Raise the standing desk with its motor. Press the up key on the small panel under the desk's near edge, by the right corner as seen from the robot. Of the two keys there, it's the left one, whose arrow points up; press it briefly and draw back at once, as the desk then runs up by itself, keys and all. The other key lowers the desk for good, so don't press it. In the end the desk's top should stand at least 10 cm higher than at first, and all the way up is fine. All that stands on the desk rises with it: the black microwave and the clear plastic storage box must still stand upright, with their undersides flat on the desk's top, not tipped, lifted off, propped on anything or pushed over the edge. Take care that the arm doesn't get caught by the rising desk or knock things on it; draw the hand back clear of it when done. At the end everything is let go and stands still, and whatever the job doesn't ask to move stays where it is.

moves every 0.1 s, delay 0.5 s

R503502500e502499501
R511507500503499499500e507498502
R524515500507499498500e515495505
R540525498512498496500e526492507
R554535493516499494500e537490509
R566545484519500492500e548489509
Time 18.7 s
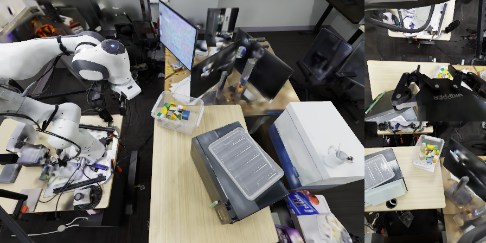C558 R430667374482598505490493599088e324606359

R574553473520502490500e557489507
R579560459519505487500e564491502
R580567442516508485500e569495497
R575574423513512483500e572499490
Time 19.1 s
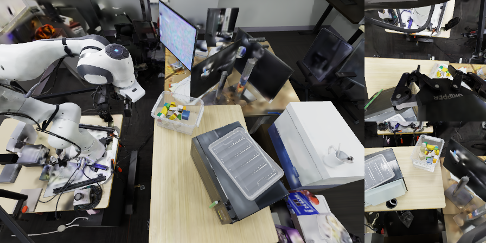C558 R436671374485598511488488599088e328605359

R565580403508515482500e572504484
R541557427504512487500e550504486
R528561416500513488500e548508482
R517565403496516487500e546511477
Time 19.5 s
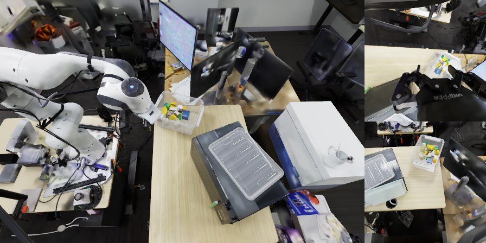C558 R458687366497596529488470595088e343602361

R502576380491519487500e548516470
R493560407492515492500e536513476
R476566402490515496500e536516471
R463567401488516498500e534519468
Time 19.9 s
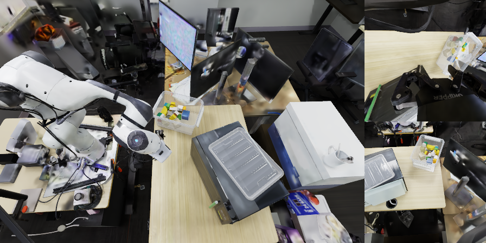C558 R476710339517592536496464593088e363603357

R446571395484518500500e533522464
R454553425488513501500e523517473
R444551432489511504500e520518473
R441544439489511505500e517517475
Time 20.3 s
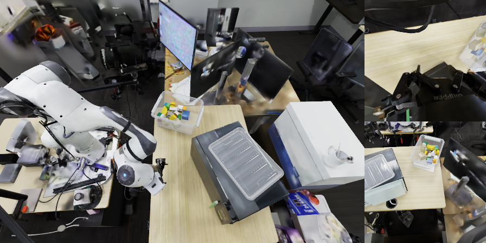C558 R476731307532592525508471595088e376607349

R437540441488510506500e514517476
R439535451489509506500e511515478
R455524468493506505500e507511484
R475512484496503503500e503505492
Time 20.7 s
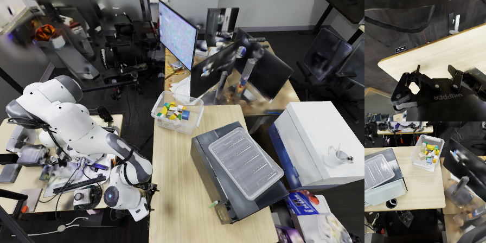C558 R462751279533594507524484596088e386613340

R491501494
R500495498
R501494498
R501494499
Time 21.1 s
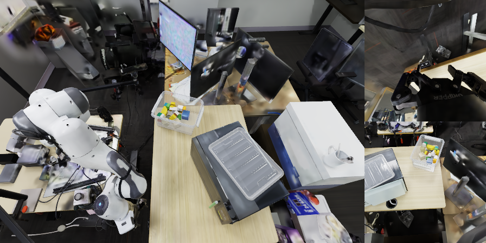C558 R445763263528596494534496594088e390617333

R501494499
R502494499
R502495500
R502495501
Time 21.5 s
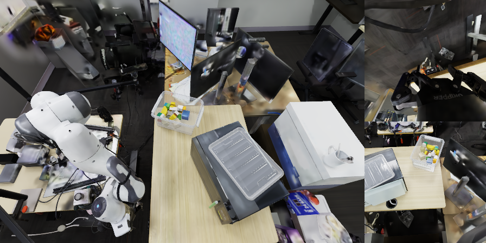C558 R439767259525597492536499593088e392619330

R501497502
R500498502
R499500502
R498501503
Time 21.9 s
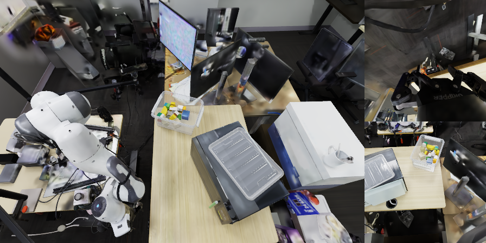C558 R439767259525596491536500593088e391619330

R498501502
R498501502
R499501502
hold
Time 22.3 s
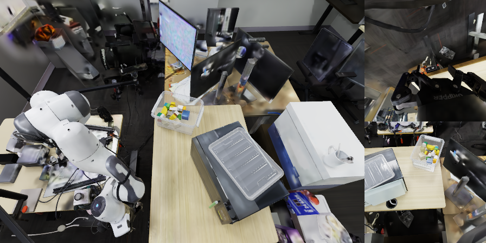C558 R440765258526596490536500593088e391619331

hold
hold
hold
hold
R501502498499500500460
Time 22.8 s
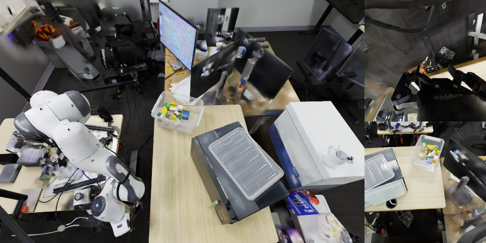C558 R439766259525596490536500593088e391619331

R501504497499500500460
R502506497500500500460
R502509496500500500460
R502511494500500500460
R502513492500500500460
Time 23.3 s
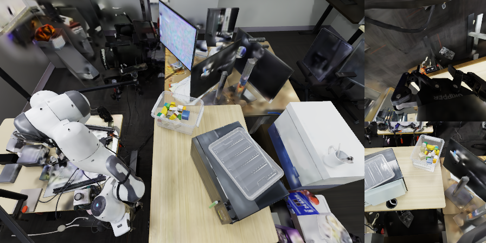C558 R439766259525596490536500593088e391619331

R503515491500500501464
R504517489500501501479
R506517488500501501493
R508517487
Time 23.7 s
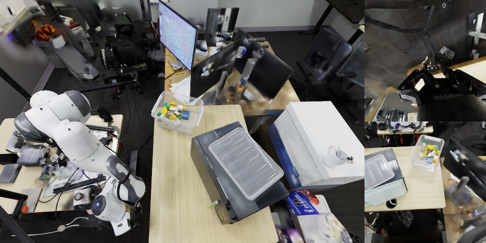C558 R440766259526596490536500593042e391619331

R510517486
R509517486
R510517487
R511517487
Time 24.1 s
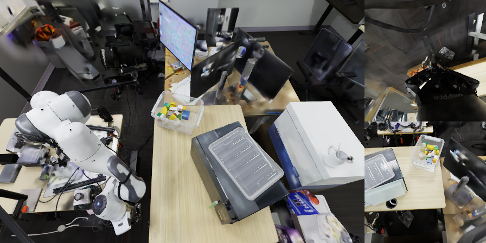C558 R440767260526596490536500593001e392619331

R511516488
R509514488
R506512488
R505511488
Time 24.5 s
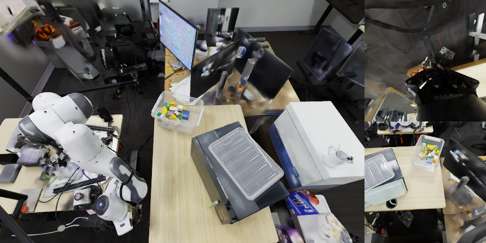C558 R441769260525596490536500593001e393621330

R504510489
R505510490
R506510493
R507508497
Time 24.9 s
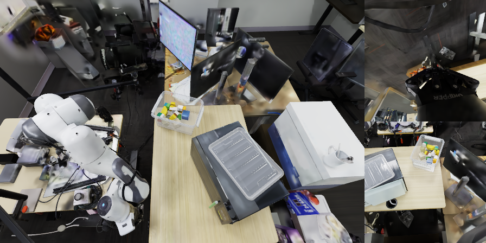C558 R443771259525596490535500594001e395623329

R507505499
R507503501
R507502501
R507502501
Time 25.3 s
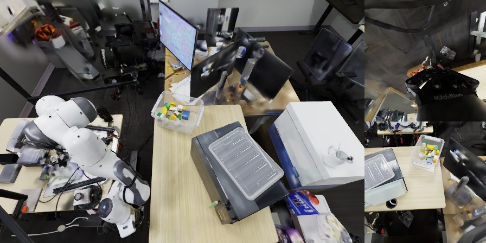C558 R444772257525596490536500593001e396624327

R507503500
R506503500
R506504500
R507504501
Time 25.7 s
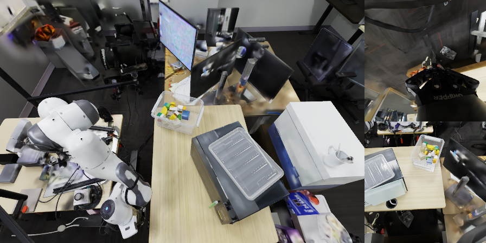C558 R446774256525596490536500593001e398626326

R507504501
R509504502
R500500500500500500500
R500500500
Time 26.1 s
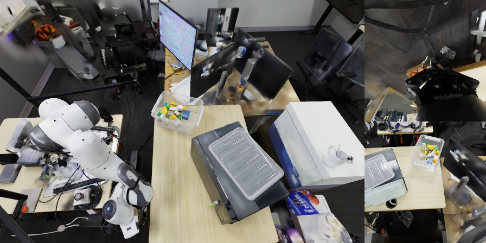C558 R447775256526596490535500594001e398627326

hold
R500498499
R485482499
R470466499
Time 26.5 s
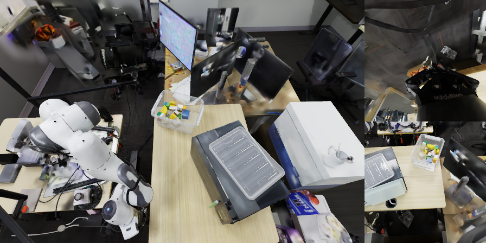C558 R447776255525596489536501593001e399628325

R457450500500500500540
R448439505501499500540
R450439514503498500540
R455443520504498499540
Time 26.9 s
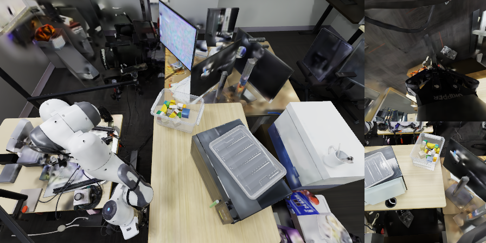C558 R447776255525596489536501593000e398627325

R470461524504499499540
R482477525504499500540
R491491523504499501538
R495498520503499502526
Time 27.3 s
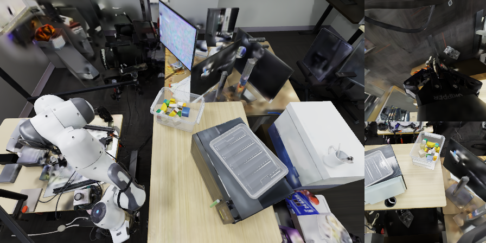C558 R437766249524596486537504593019e393622328

R496500517503499502513
R496499515503499502500
R497497512
R498495508
